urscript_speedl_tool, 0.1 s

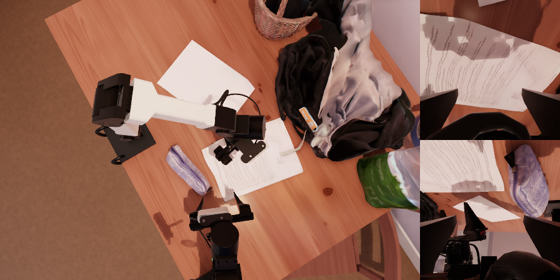R 28 762 -69, -4 72 69, -98 10 -16, 88. L 107 821 90, 31 93 -19, 75 -11 65, 88. Camera 913, 0 99 13, 100 0 0

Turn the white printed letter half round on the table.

speedl(in_tool([-0.060, 0.065, 0.056, -0.27, 0.18, -0.35]), a=5) # right
rq_move(0) # right
speedl(in_tool([-0.036, 0.020, 0.058, 0.18, 0.33, 0.34]), a=5) # left
rq_move(0) # left
